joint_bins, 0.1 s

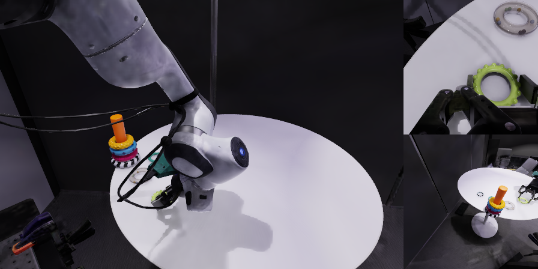R joints -22 41 5 -114 39 119 26, 485 -13 17, -20 68 -70, 96 29 1, 66. Camera 205 -498 539, 59 64 -49, 72 -69 -2

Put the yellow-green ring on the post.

131 119 130 124 130 126 134 76
